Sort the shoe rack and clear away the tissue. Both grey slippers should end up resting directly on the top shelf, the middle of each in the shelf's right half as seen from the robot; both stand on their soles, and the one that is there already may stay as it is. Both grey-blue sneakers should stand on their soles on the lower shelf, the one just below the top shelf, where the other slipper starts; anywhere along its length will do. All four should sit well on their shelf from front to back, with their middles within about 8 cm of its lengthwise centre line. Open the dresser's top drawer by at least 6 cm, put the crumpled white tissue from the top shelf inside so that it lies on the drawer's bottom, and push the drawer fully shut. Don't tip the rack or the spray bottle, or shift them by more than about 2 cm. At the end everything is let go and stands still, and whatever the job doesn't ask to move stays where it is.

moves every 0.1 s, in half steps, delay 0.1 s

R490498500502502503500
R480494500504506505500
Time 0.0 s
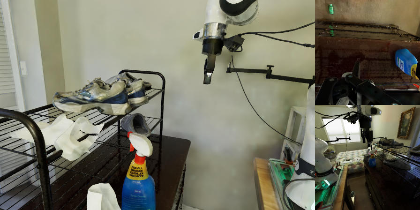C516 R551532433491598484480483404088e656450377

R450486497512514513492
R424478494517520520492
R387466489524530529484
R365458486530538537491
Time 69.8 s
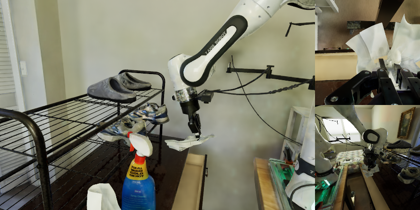C516 R554591438535593486465499406016e609452399

R564632579500500490490
R538622574503492498490
R521618572504486502490
R508614564506482508490
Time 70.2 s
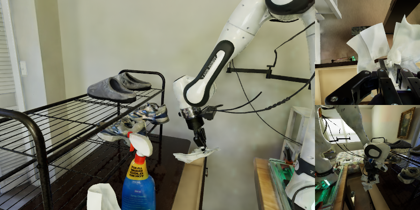C516 R563611449538591485462501408016e600460412

R500614557506482511490e444562552
R492610546506486515490e447562547
R486608535506488515490
R476596528510490523490
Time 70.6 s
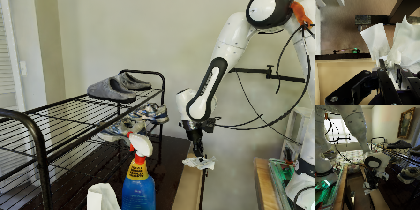C516 R563628455532594489466500406016e593468420

R471586524511490529490
R459572525518490544490
R452560526522492556488
R442544526522492563488
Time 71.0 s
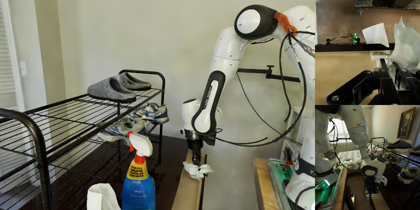C516 R560641458517598494467500406012e589476426

R436540525523492568488
R432544526522494566490
R426546525519494566490
R426546525515494554490
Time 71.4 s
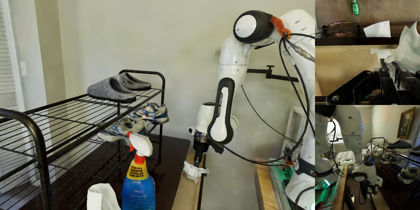C516 R556643460488599505467501405011e593479432

R427544522511494542490
R433542520507492527490
R434540519506492518490
R437540519504492512490
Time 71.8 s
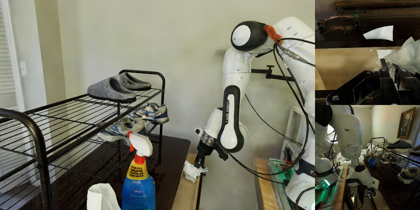C516 R555644460471595510467500406011e596485440

R437540519504492509490
R439538518504492509490
R439538518504492509490
R439538518503492508490
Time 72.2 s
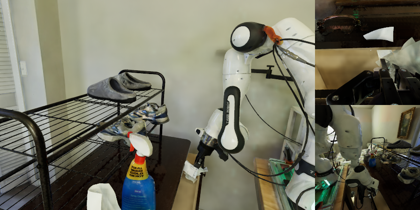C516 R554644461470595510466500406011e596486440

R439538518503492508490
R439538518503492508490
R440538517503492508490
R440538517503492508490
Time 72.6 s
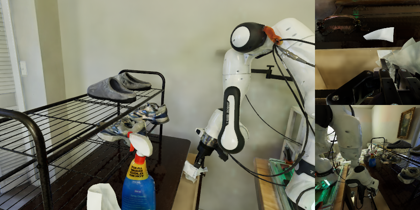C516 R554644461470595510466500406011e596486440

R440538517503492508490
R440538517503492508490
R440538517503492508490
R440536517503492508490
R440536517503492508490
R440536517503492508490
R440536517503492508490
R440536517503492508490
R442536516503492508490
R442536516503492508490
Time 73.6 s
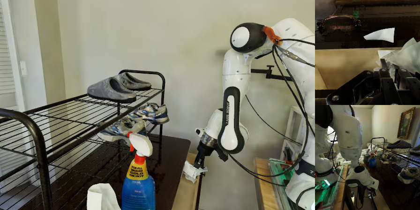C516 R554644461469595510466500406011e596486441

R442536516503492508490
R442536516503492508490
R441536514503492508490
R442536516503492508490
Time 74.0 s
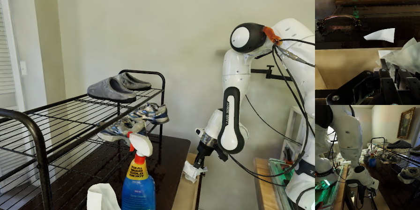C516 R554644461469595510466500406011e596486441

R442536516503492508490
R442536516503492508490
R442536516503492508490
R444536515503492508490
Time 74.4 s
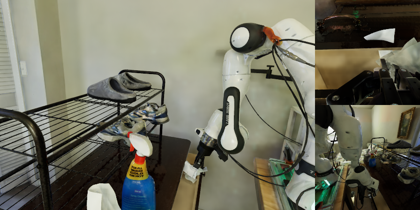C516 R554644461469595511466500406011e596487441

R447534512502492506490
R456528508504492505490
R462522503502492503490
R467518502502492503490
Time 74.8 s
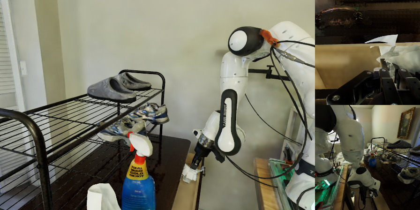C516 R551647463468594511467500406011e595489442

R470514500502492503490
R472510499502492503490
R473508497502492503490
R473508497502492503490
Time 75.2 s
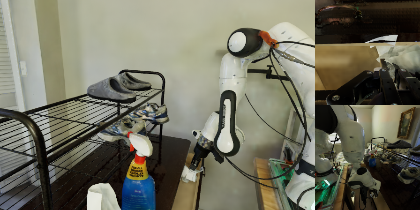C516 R550648463468594511467499406011e594490442

R473508497502492503490
R473508497502492503490
R473508497502492503490
R473508497502492503490
R473508497502492503490
R473508497502492503490
R474508499502492503490
R474508499502492503490
R474508499502492503490
R474508499502492503490
R474508499502492503530
R474508499502492503530
R479506498502492503529
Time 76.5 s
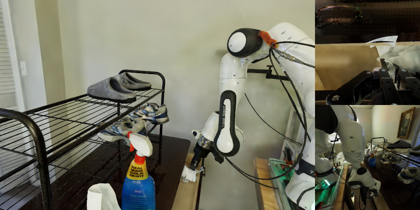C516 R550648463468594511467499406016e594491443

R485502496502492503520
R490494497502494503511
R497488500502494503500
R499486498504494502500
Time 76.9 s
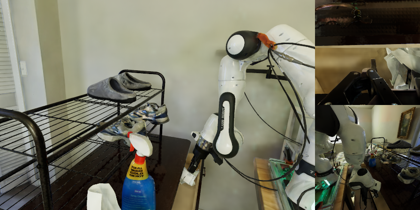C516 R549650463467594510468499405040e594493443

R500486500504494502500
R500488500504494502500e508492501
R500488500504494502500
R500488500
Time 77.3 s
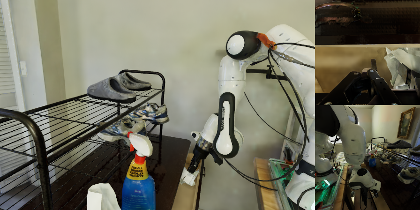C516 R549650463467594510469499405040e594493443

R500486500
R500488500
R500488500
R500490500
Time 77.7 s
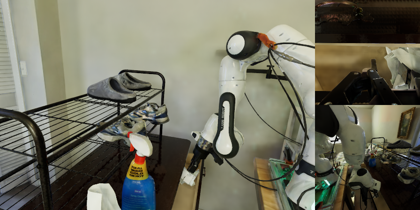C516 R549649463466593511470500405040e594493444

R499490498
R500492500
R500492500
R500492500
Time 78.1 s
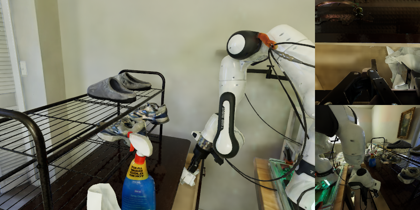C516 R549649463466593511470500404040e595492444

R500494500
R498496501
hold
hold
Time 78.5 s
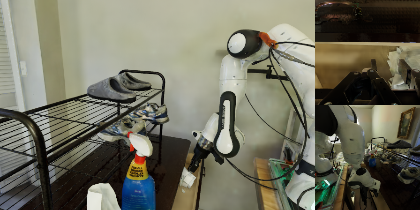C516 R549648463466593511471500404040e595492444

hold
hold
hold
hold
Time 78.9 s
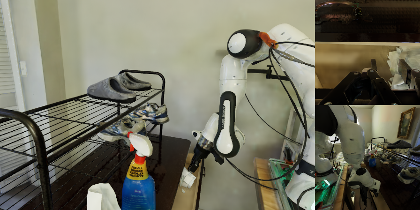C516 R549648463466593511471500404040e595492444

hold
hold
hold
hold
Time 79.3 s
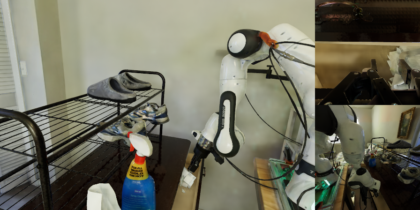C516 R549648463466593511471500404040e595491444

hold
hold
hold
hold
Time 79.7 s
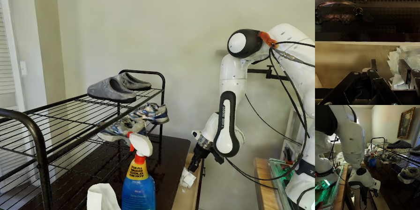C516 R549648463466593511471500404040e595491443

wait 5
R503494498499502498500
R508488497
R520474493496502495500
R530460490497502492500
R542446483496502488500
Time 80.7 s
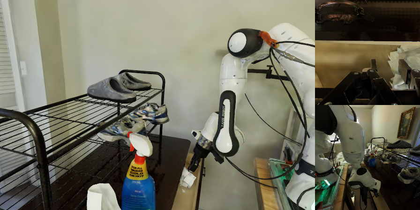C516 R550647463467594511471501404040e595490443

R553436478495502486500
R561428472495502484500
R572426469496502481500
R574444462494502482500
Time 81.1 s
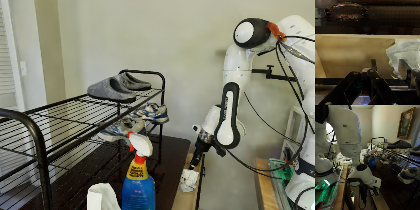C516 R552639464471595511471502404040e598481438

R576462458494502482500
R567484460494502485500
R560502463493502488500
R552512469494502489500
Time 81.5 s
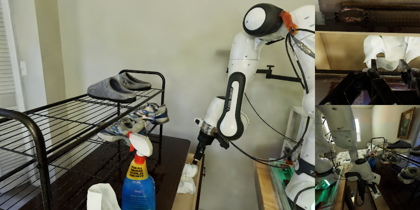C516 R556631462475596511471503404040e602472432

R550516473493502490500
R547518475493502490500
R545516477493502490500
R537512480495502494500
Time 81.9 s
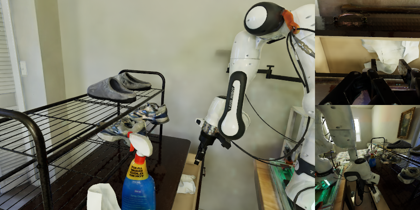C516 R558632461477597509471502404040e602472432

R525506487
R512502493
hold
R496498501
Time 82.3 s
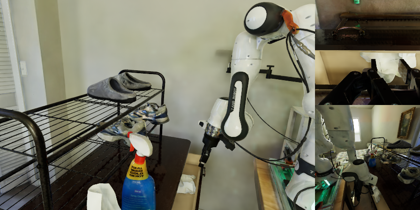C516 R563633459479598508470501405040e603472432

R494498502
R496500501
hold
hold
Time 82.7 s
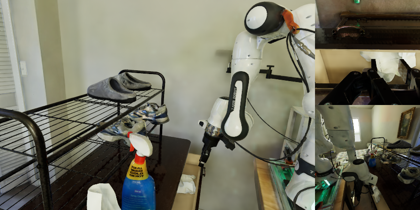C516 R562633459479597508470501405040e603471432

hold
R500500507501500502511
R502500513501500504511
R509500528500500507535
R514500542501502512526
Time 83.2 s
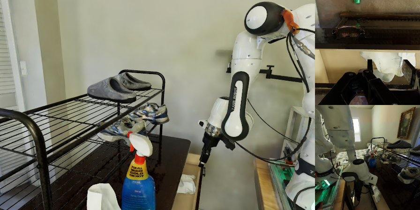C516 R563633459479597508471501404051e604471432

R513502545501502514536
R509504538501502514527
R501508524500500510519
R491512512499500508510
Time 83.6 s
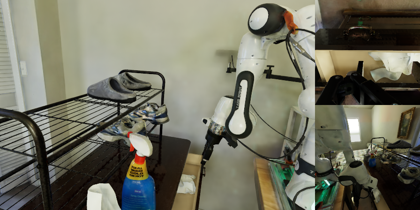C516 R566631464475597509470501405082e609471435

R486512505499498506500
R485512504499498506500
R486512505
R489512506
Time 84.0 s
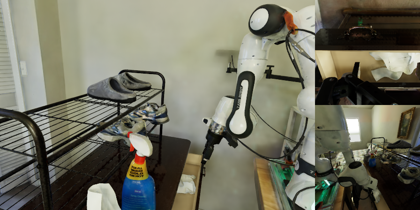C516 R566631464475596509470500405088e610472436

R492510506
R496508505
R498506504
hold
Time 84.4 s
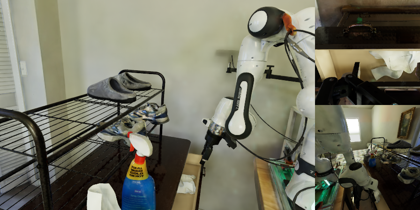C516 R565633465473596508469499405088e611474438

hold
hold
R502496499
R502496499
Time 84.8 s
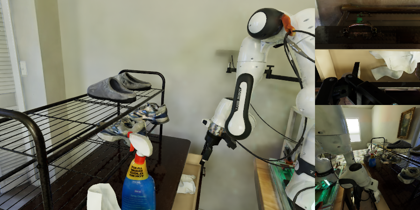C516 R564633465472596508470499405088e611474439

R503496500
R503496500
R503496500
R503496500
R503496500
R511498494499500496490
R520502490498500491490
R545510474496500481462
R569516459491500472470
R573522451491500467460
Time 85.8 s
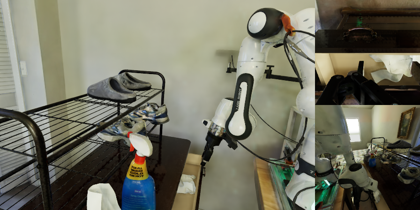C516 R567635464476597507470499405071e610474438

R567522450492500469460
R549534456493500478461
R534548462494500485470
R516568468494502495479
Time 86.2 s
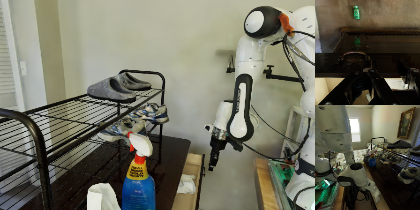C516 R575638458487599503471499404034e605474435

R504588475494502499488
R484586489495502506500
R468580501497502510500
R448564514498502514500
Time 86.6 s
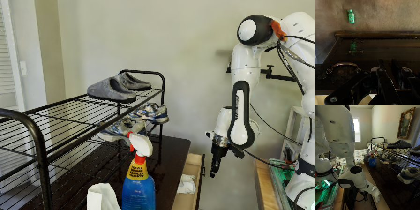C516 R576646453487599500470496405018e602480439

R432550523498502517500
R425542526498502521500
R421538528498502524500
R420540527499504528500
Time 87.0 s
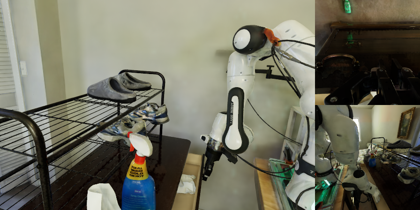C516 R568652456480598499470493405018e602488445

R405540530501504534500
R398544534501504539500
R395546533503504540500
R409542528502504533500
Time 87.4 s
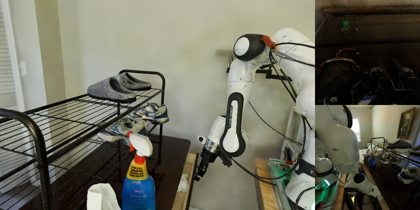C516 R558655459467594499470489405018e607496452

R422538523502504526500
R435530516502502516500
R442522513501502512500
R447516512502500509500e501538512
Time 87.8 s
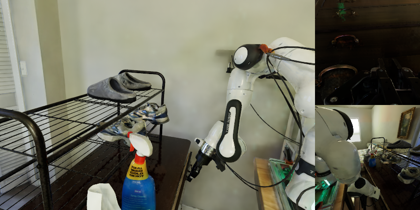C516 R550659462457590501470487405018e610505456

R448514511502500509500e502532509
R453514510500502507500
R456514508
R465514506
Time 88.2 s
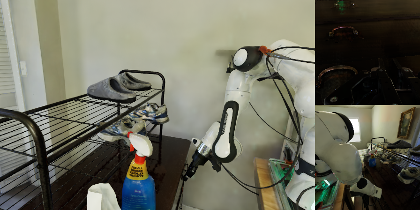C516 R545659464454589502471487405018e610508457

R472514503
R481514502
R484514499
R487514500
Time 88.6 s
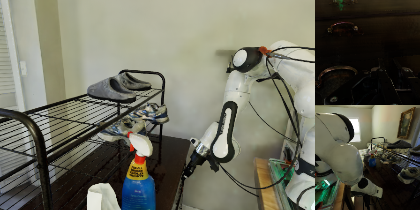C516 R542659464453588502471487405018e610509457

R487514500
R487512500
R487510500
R487506500
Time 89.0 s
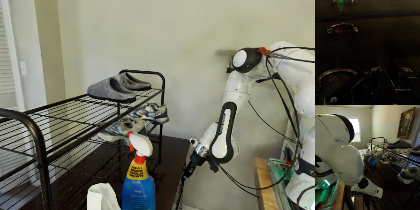C516 R542660464454589502470486406018e609510457

R488502501
R488498501
R488496501
R490496503
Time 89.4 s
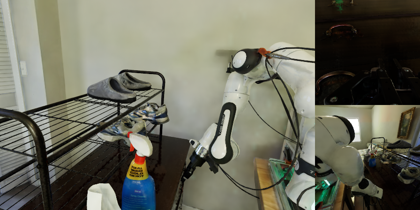C516 R542661464454589501470486406018e610510457

R490496503
R490496503
R490496503
R490496503
R490496503
R497492500
R506488498
R526474491
R544460485
R557434480503500500519
R569412476503498498519
R574382472505498494540
R576360471507498492534
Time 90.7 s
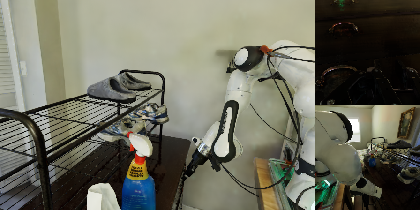C516 R544656464452588503470487406034e611506457

R575354470507498490540e538338434
R573360468507498490535e541340425
R571388467504500489532
R568418467502500489524
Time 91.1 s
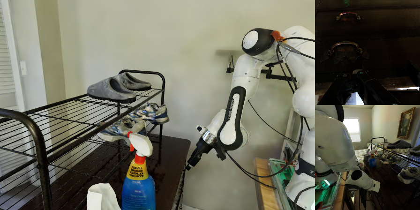C516 R548638463452587507470492405068e615490451

R561452472499500488515
R553472473497500490506
R546484478497502492500
R542490479497502492500
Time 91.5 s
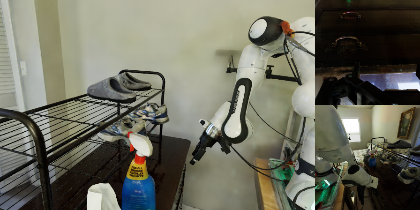C516 R551631462454588508471494404088e617482446

R538492481497502492500
R540492483497502492500
R535490487498502494500
R527490493
